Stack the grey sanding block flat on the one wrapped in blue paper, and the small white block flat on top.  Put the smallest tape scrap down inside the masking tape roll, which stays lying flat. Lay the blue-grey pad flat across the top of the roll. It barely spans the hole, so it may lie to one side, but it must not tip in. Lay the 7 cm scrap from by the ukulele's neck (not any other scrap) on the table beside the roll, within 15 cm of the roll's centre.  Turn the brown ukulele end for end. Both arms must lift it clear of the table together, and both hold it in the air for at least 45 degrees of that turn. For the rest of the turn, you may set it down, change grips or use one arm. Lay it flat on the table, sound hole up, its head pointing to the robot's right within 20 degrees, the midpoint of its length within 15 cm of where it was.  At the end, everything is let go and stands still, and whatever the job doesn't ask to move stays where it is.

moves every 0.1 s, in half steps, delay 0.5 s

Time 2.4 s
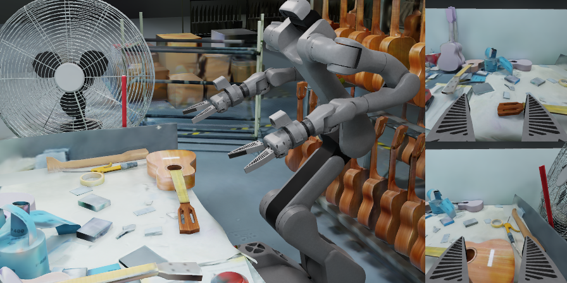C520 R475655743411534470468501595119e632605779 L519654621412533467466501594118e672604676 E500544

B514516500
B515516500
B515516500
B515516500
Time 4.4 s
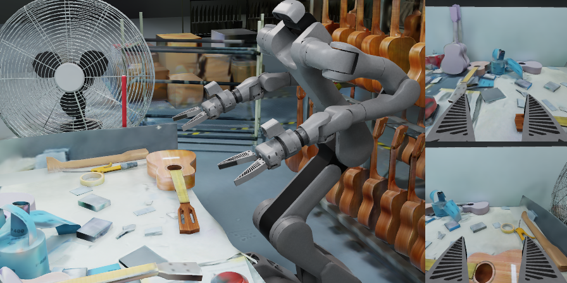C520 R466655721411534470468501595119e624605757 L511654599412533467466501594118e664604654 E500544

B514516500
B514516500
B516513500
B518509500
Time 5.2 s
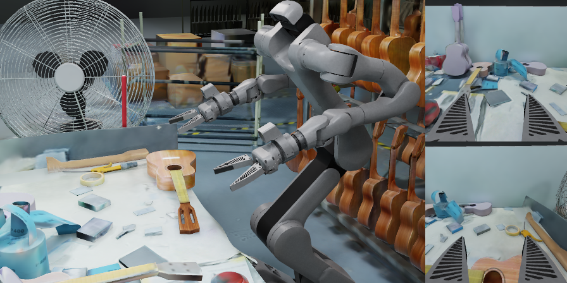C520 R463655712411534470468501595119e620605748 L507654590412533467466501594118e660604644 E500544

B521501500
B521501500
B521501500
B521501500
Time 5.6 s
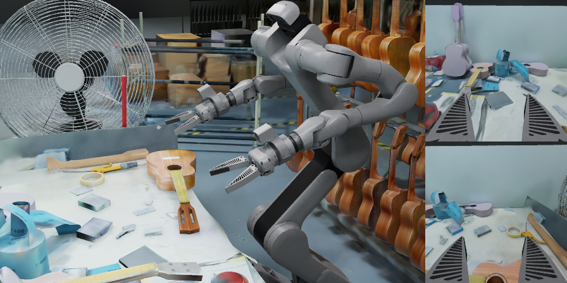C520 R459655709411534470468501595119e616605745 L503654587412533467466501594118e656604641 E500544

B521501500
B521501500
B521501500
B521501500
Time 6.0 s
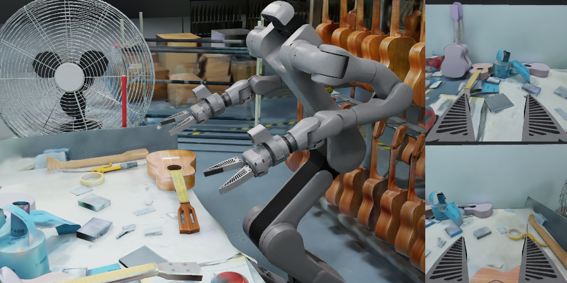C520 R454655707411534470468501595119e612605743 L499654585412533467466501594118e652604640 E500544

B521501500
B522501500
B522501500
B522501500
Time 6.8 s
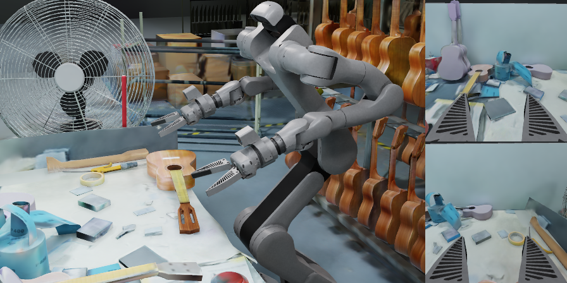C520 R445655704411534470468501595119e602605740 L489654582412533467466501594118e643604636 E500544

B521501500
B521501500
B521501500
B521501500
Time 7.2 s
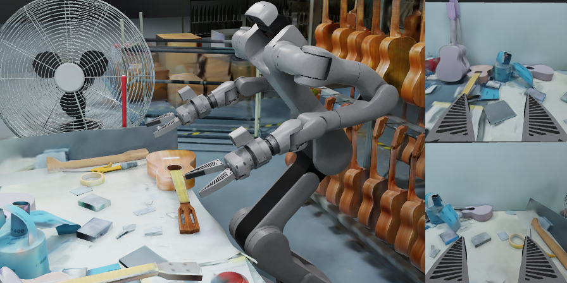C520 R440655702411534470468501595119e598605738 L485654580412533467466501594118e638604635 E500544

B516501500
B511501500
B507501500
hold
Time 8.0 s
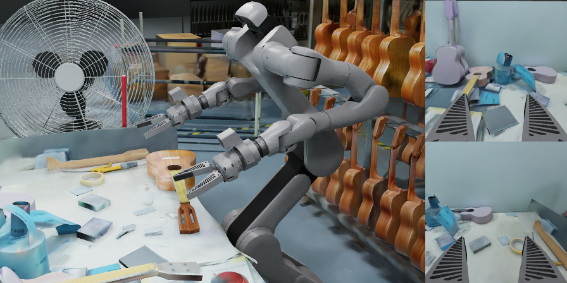C520 R432655699411534470468501595119e590605735 L477654577412533467466501594118e630604632 E500544

R492508493504490489500 L488508493503514493500
R486512486508480478500 L475514486505528487500
R481506476510476474500 L464508489504532484500
R478504473511474476500 L462506488502534484500
R476502472513472477500e280672545 L462504488502534484500
R474498473515472478500e260614598 L465508485502532484500
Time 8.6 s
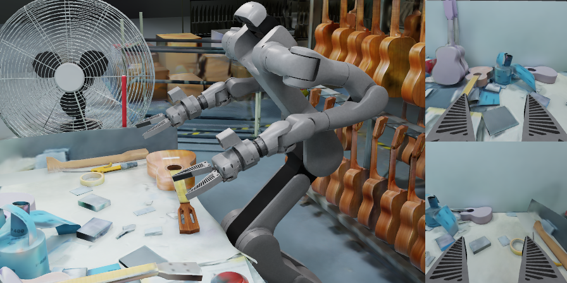C520 R432656700413538469466500594119e585611736 L477655576411536471469501595118e629606628 E500544

R474496479519472477500e226514688 L468508484499532480500e442518352
R479502494519480484500e296474669 L479502488498520489500e464500403
R479504499526474478500e268434674 L479502488496520488500
R475504499531468473500e247394668 L479510488498526482500
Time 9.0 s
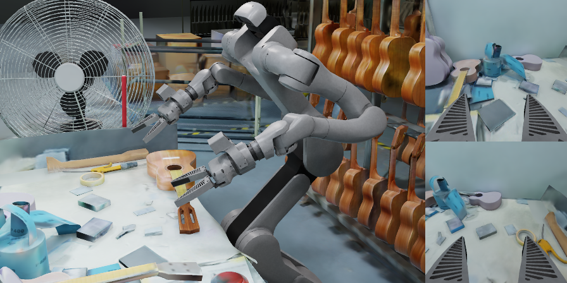C520 R430660697428556459451502587119e565631745 L472658573412548493492500600118e623616610 E500544

R470502501537464471500e237352656 L476510478495530479500
R462500505541462470500e243316628 L479506477493530478500
R454496504541464475500e265296585 L479506477492528476500
R456500498541466477500e298292542 L481508478490528475500e423402398
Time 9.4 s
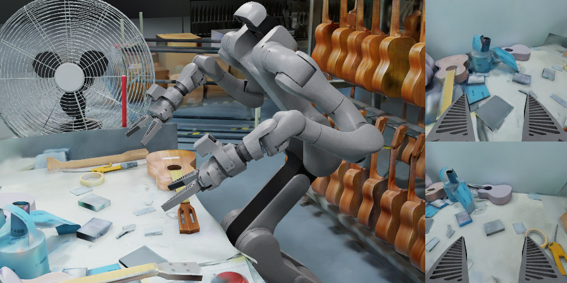C520 R428661691438563453442504582119e535637762 L468659571418557508510500600118e613619586 E500544

R456502497537468480500e331290507 L481504476488528476500e422392413
R456500497535470485500e347358470 L483506477485528477500
R456498497531470490500e350452433 L481502476485528477500
R448484485531466492500e346450421 L481500476485526477500
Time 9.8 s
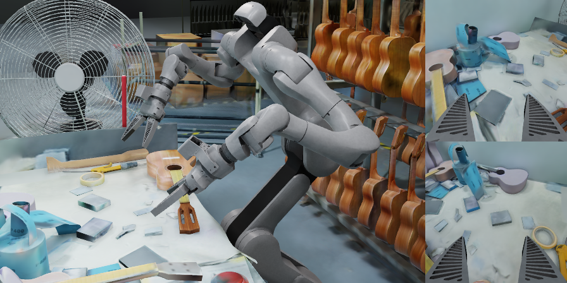C520 R426663689460579454427503569119e504619780 L464662568431569523530499595118e600608565 E500544

R439478475533456491500e331414404 L481494471482526478500
R430478471540446491500e322382388 L481492471479526481500
R423476473547438494500e316358371 L478486466477526483500e411486475
R418478480555428497500e318346359 L464470465476526485500e406524471
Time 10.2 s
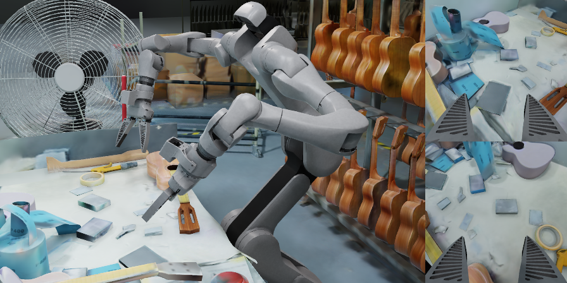C520 R424669688478591464418503557119e479597781 L462665565450582529548498588118e584589550 E500544

R411482492559420501500e325332351 L456464469473530481500e389526471
R400486510564414507494e341320355 L450462473469534480500e374496472
R390488527565412514494e361314363 L448458474465536478500e361452478
R378494542558410522493e390322384 L450452475471530487500e390440485
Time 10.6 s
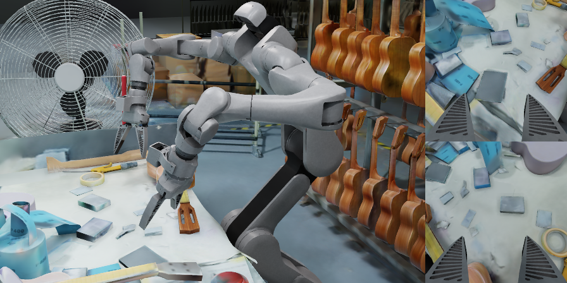C520 R423673683488592464413508549119e468597775 L463671562470591528561496579118e567575544 E500544

R368496549548412525500e419340408 L455448472475522493500e420438491
R370500551538416525494e444374432 L459446472481512499500e450446496
R385504540524422522500e465414451 L462448475488504504500e477458498
R414506508510436514494e478460466 L471462485495500507500
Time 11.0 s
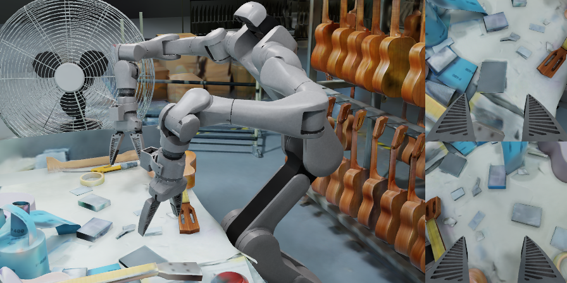C520 R423678672502595468404511526113e454592763 L463674560484596523570494571118e556577541 E500544

R447512476496454505500 L488484491
R469530475494460498494 L498496495
R475540482497462497500 L498498495
R475542482497462497494 L497498497
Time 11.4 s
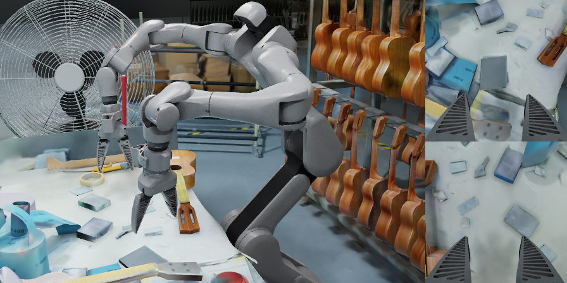C520 R407683677503599487402501481105e444580752 L459669557491598515577498564118e546572540 E500544

R475542482497462497500 Le498480499
R486526491499478497500 Le498478499
R488522487498480499500 L485480490
R482522485498476499500
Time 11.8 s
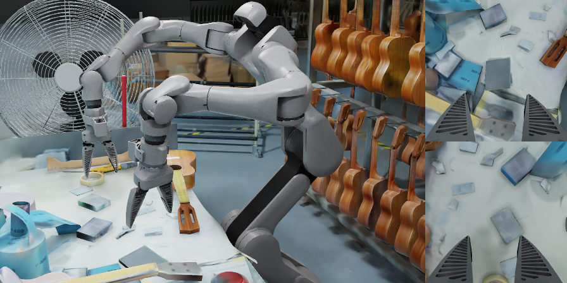C520 R397687672506599485412498452097e441579745 L457667557489598514577499564118e545569540 E500544

R483524487499476497500 L507508503
R490514492498486499500 L504504501
R494512493498488499491
R489512494498488499491e496506471 Le497482501
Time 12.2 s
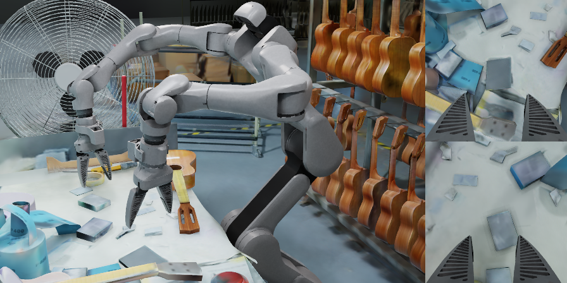C520 R393693669511598485424498436092e439584738 L456666556488598514576500565118e545567540 E500544

R489512494500488500500e496504466 Le497480501
R488504487498490499500 L486482493
R492504488498492499500
R496510492498492499500 L507508503
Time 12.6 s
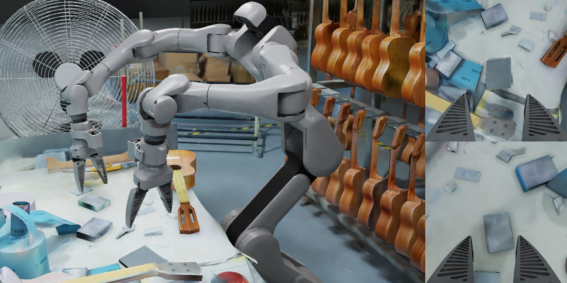C520 R391696667514598485432498427087e438588732 L457667556489598514576499564118e545567540 E500544

R496508492498490499500 L506508502
R495508496500492500500
R497506497
Le497488501
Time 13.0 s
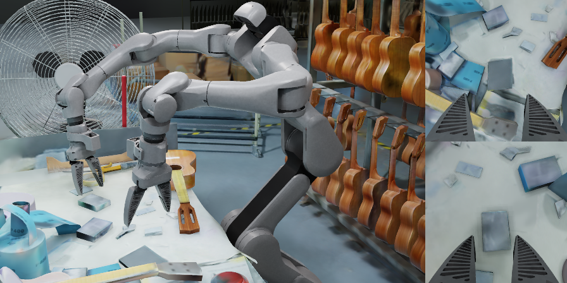C520 R389699666516598486438499422083e437590727 L456666556488598514576500564118e545565540 E500544

Le497488501
L491488496
hold
L507506503
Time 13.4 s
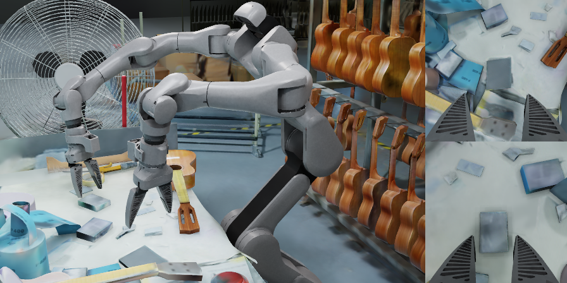C520 R388700665517598486441498419083e438592723 L457667556489598514576499564118e545565540 E500544

L506504502
hold
hold
hold
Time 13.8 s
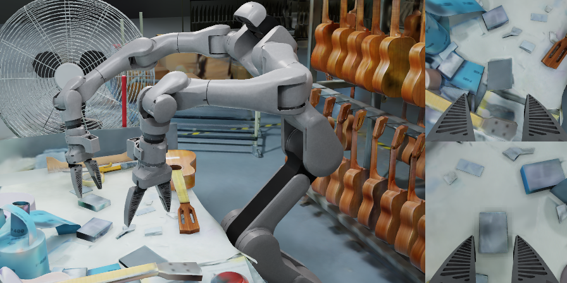C520 R388700665517598486442498419083e438593723 L457666556488598514576500565118e544563540 E500544

hold
R504518501
R507538503
R506540500
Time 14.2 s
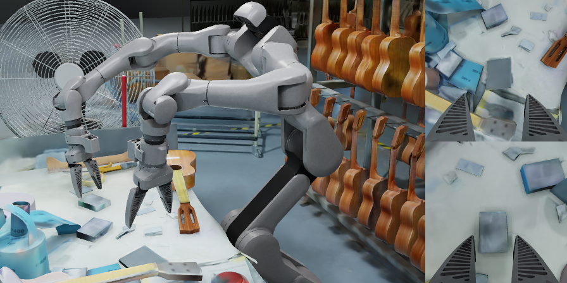C520 R388700665516598486442498419083e438593723 L457667556489598514576499565118e544563540 E500544

R506534500
R502524501
R500518500
R498512499
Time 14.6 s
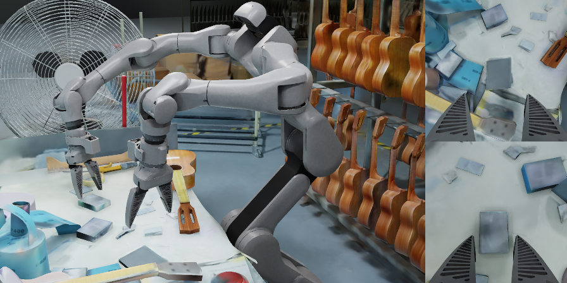C520 R388703665516598486442498419083e438594722 L457667556489598514576499564118e544563540 E500544

R499506497
R499502497500500500460
R499500497500500500460
R501500498498500499460
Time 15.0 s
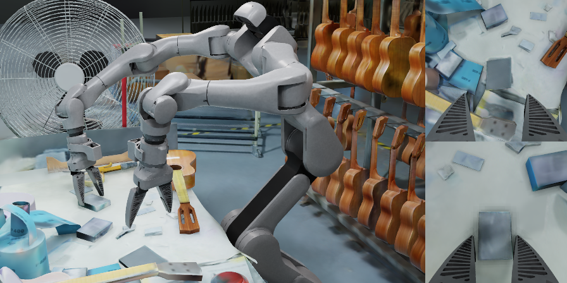C520 R389708665517598486442499419083e439597721 L457667556489598514576499564118e544563540 E500544

R500500500498500499460
R500500500500500500460
R499494497e496486499
R498490499
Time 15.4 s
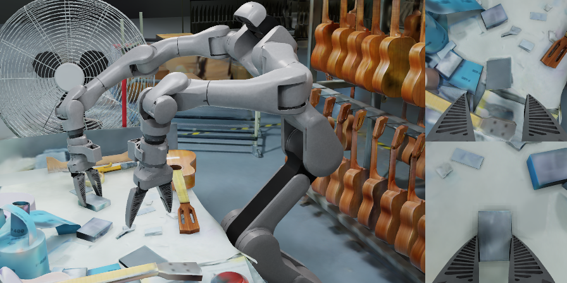C520 R389709665517598487442499419065e439599720 L457667556489598514576499564118e544563540 E500544

R496462492499502502490
R500440487498506499490
R500432478500518500490
R505438470500528500490
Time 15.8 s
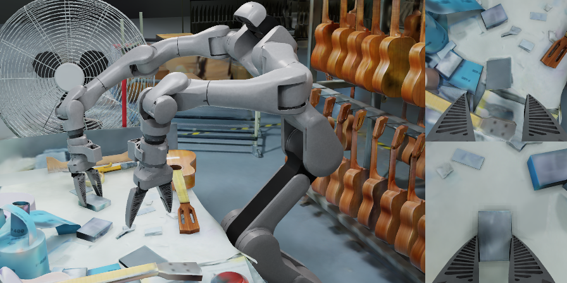C520 R390709666517598486442499419065e439597721 L457667556489598514576499564118e544563540 E500544

R509450459499536502490
R508458456499540502490
R511470455500538500490
R511476453500538500490
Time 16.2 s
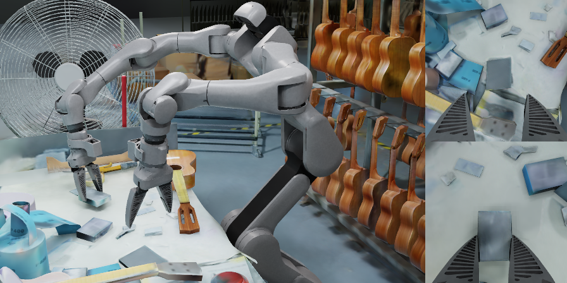C520 R390700663517598486438499422065e437590724 L457667556489598514576499564118e544563540 E500544

R515484450500538500490
R515488450502538501490
R515494450502538501490
R516496451500538500490
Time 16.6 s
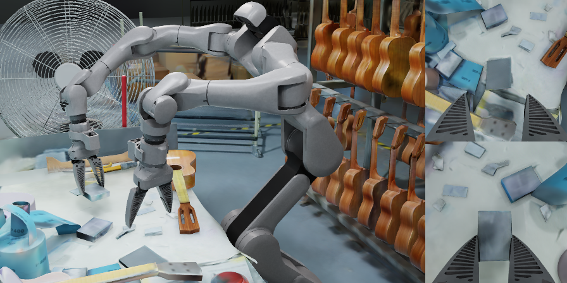C520 R393692654512598482420499440065e436582726 L457667556489598514576499564118e544563540 E500544

R519502454500538500490
R521506456503538499490
R523506455503538499490
R523506455503538499490
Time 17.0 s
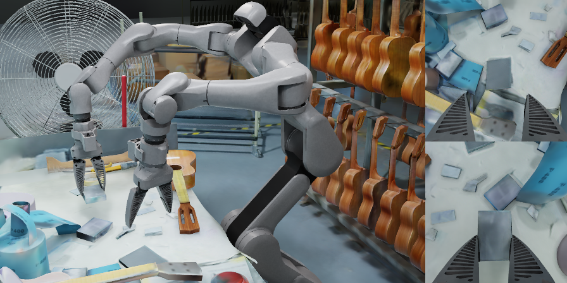C520 R396690643506598479406498465065e436580723 L457667556489598514576499564118e544563540 E500544

R524510460503538497490
R524514460503538497490
R522520463503536499490
R523524472503530499490
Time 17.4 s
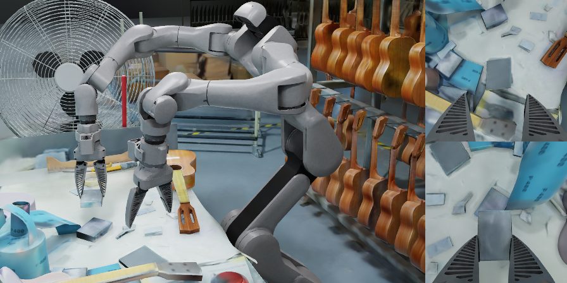C520 R399689632499597477400497492065e436583715 L457667556489598514576499564118e544563540 E500544

R521524484501522496490
R514526490501516496490
R508526495501512498490e503500486
R510522495501510498490e499490491
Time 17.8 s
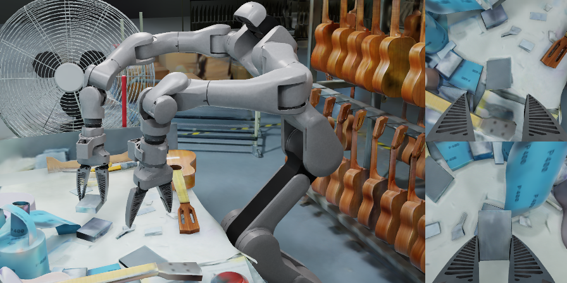C520 R402689622493597478402497520065e438589706 L457667556489598514576499564118e544563540 E500544

R493504489499508502490
R495504490499508502490
R500510494500508500490
R505512493499506497490
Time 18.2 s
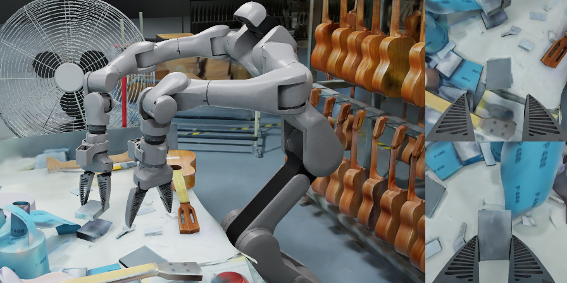C520 R405693619492598480405498532065e440594701 L457667556489598514576499564118e544563540 E500544

R505512491498506499490e500490496
R504508491500506500490e497486497
R493494491
R496496494
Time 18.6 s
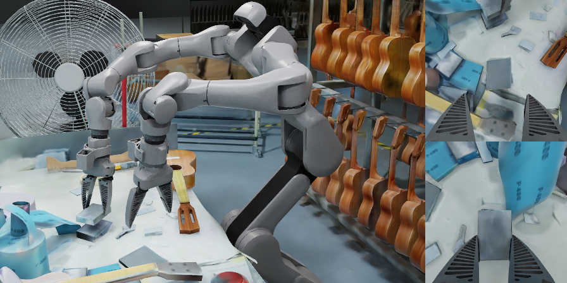C520 R405696618490598481407498538065e440594700 L457667556489598514576499564118e544563540 E500544

R498500499
hold
hold
hold
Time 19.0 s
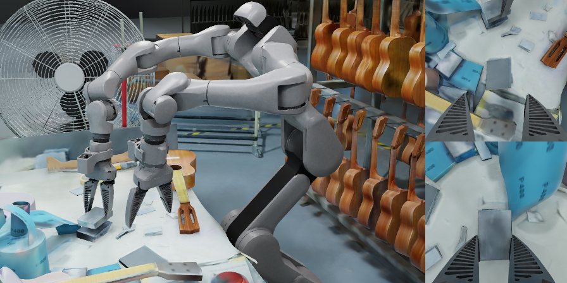C520 R406697617490598482408498540065e440593699 L457667556489598514576499564118e544563540 E500544

hold
R499512502
R500526504
R503528503
R503526503
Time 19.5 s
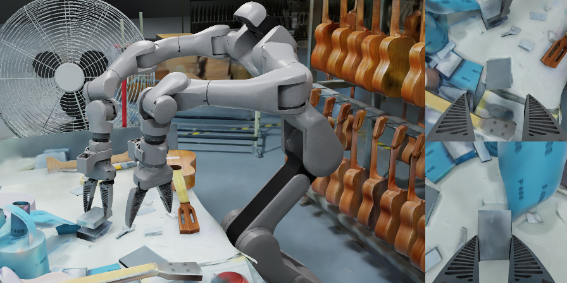C520 R406697617490598482409498541065e441593699 L457667556489598514576499564118e544563540 E500544

R501518503
R501514503
R499510502e497492501
R501508503e497490503
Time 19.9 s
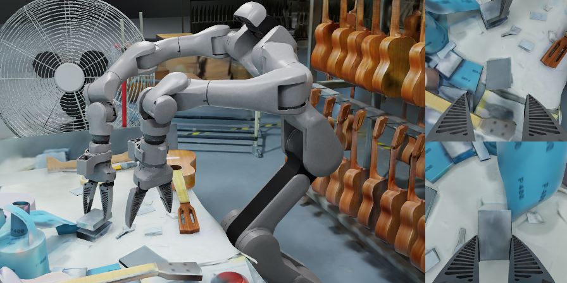C520 R406700617490598481409498541065e441594699 L457667556489598514576499564118e544563540 E500544

R500496496498500499515
R501498496498500499515
R503500499500500500514
hold
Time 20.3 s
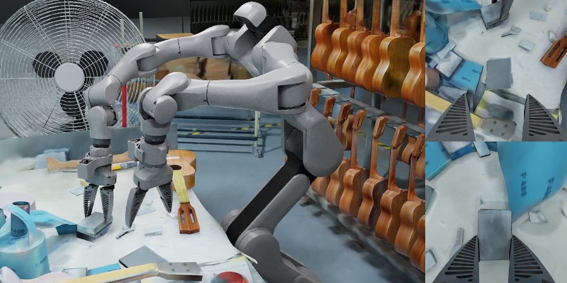C520 R406704618490598482409498541065e441595699 L457667556489598514576499564118e544563540 E500544

hold
hold
hold
R502472501
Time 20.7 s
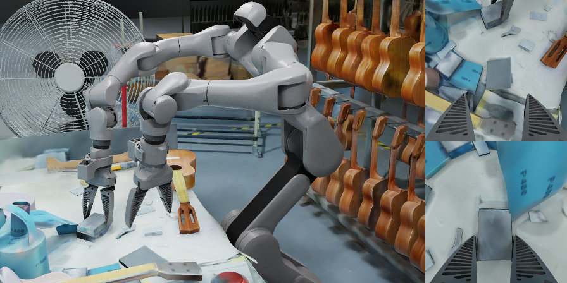C520 R406703618489598481409498541078e441594699 L457667556489598514576499564118e544563540 E500544

R502444501
R513442499503490499500
R532456499505482498500
R551474496507476498500
R561488497509474499500
R567496497509474499500e501470479
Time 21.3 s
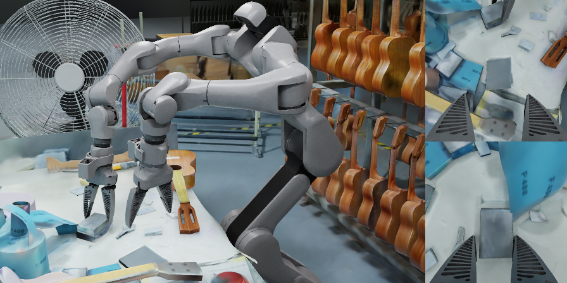C520 R407699617490598481409498541079e440592699 L457667556489598514576499564118e544563540 E500544

R569500498509474499500e503468475
R570494485506474500496
R571496486509474499500
R570508494509474499500
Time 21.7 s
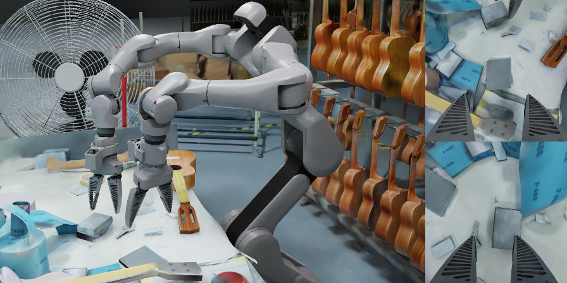C520 R415693617494598484404499529079e439587698 L457667556489598514576499564118e544563540 E500544

R565514497510474502500
R538510501506486500500e509476476
R532516499504488501500e508476478
R533512487503486503500
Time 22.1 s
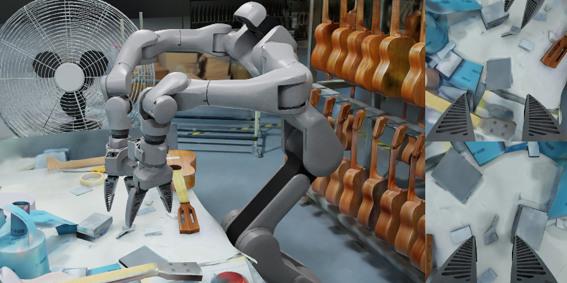C520 R431693616498599490400499509075e441582693 L457667556489598514576499564118e544563540 E500544

R542516490504484500500
R522512498503490499500
R513514500502494501500
R515516501502494501500e508490484
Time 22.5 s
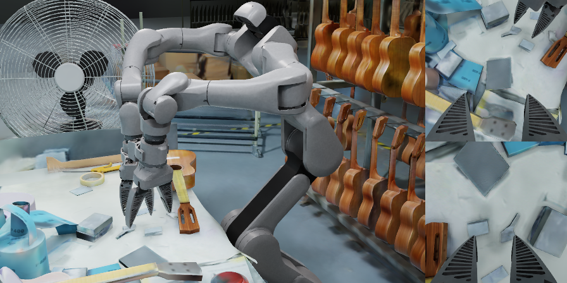C520 R440696616498600495400498497075e443581687 L457667556489598514576499565118e544563540 E500544

R515518499504492501500e509488482
R514506490500494500500
R511506493499496502500
R505508498501496503500
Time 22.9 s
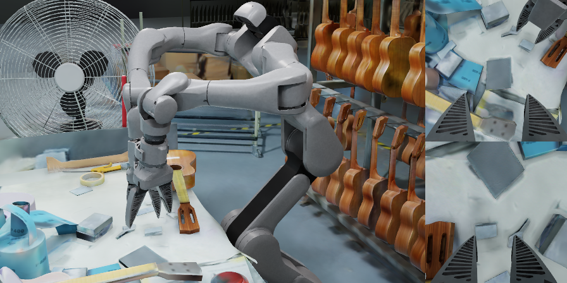C520 R446698615499600496400499490075e445580684 L457667556489598514576499565118e544563540 E500544

R510510497
R511510500501496498500
R508510501
R504508500502496501500e505494493
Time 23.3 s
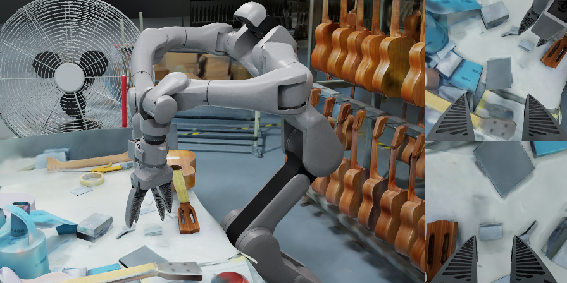C520 R449701615498600498401498486075e446579681 L457667556489598514576499565118e544563540 E500544

R503504499e505492493
R500498494
R500498496
hold
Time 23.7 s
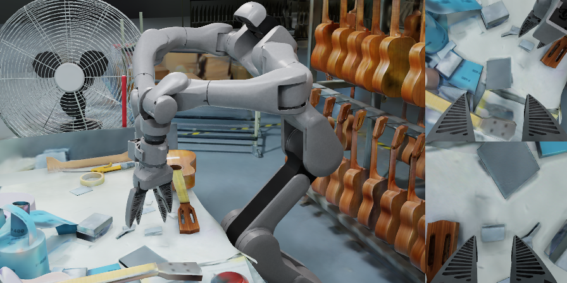C520 R451702615499600499401499484075e447579680 L457667556489598514576499565118e544563540 E500544

hold
hold
hold
hold
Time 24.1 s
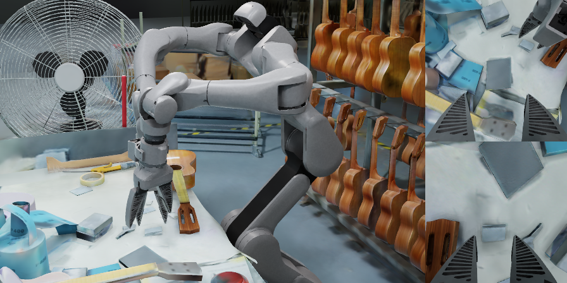C520 R451703615499600500402499483075e447579679 L457667556489598514576499565118e544563540 E500544

R501504496499498502500
R503508493499496502500
R503516493500494500500
R503524493500492500500
R502526494
R503526497
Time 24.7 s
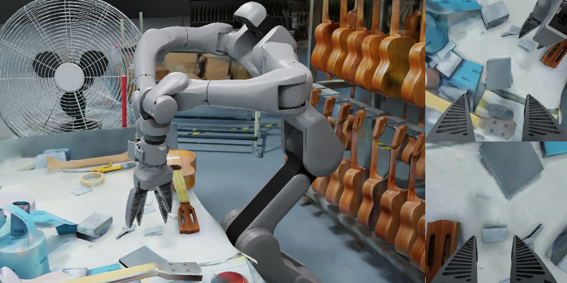C520 R451703614499600499402498482075e448579678 L457667556489598514576499565118e544563540 E500544

R502522501
R502516501
R500510500
R500506500
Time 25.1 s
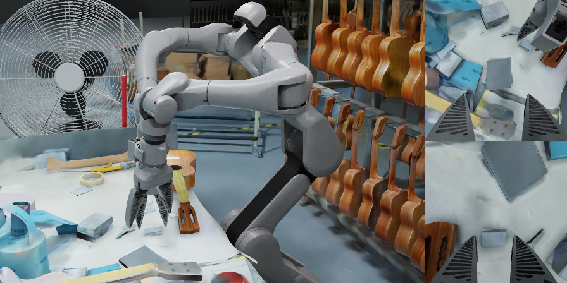C520 R451706613498600499402498479075e449581677 L457667556489598514576499565118e544563540 E500544

R499504502500500500460e498514506
R499504502500500500460e498512506
R500504504500500500460
R499502504500500500460
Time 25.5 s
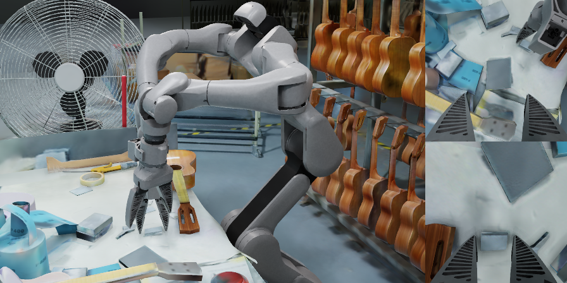C520 R452709613498600499402498479075e449583677 L457667556489598514576499565118e544563540 E500544

R499502504500500500460
R499502502502500501460
R501496503
R501492503
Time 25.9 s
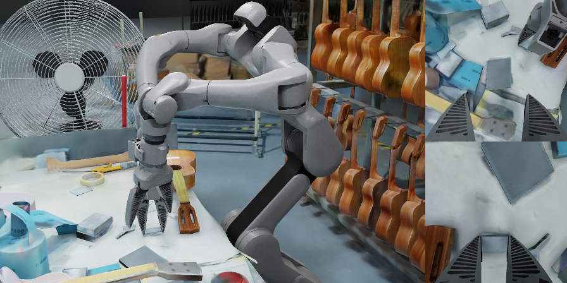C520 R452709612499600498402498479054e449584677 L457667556489598514576499565118e544563540 E500544

R492468504500496500490
R485444501500492500490
R462440499499482502490
R448446497499474502490
